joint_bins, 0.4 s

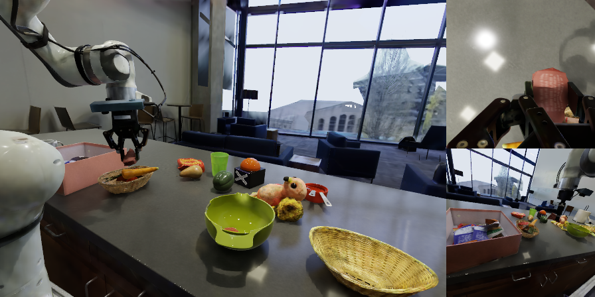R joints 8 -24 11 -146 -2 118 -15, 369 102 178, -4 -14 -99, -55 83 -9, 42. Camera -127 -444 382, 89 39 -23, 41 -91 4

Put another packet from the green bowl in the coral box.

134 140 141 140 135 126 154 119
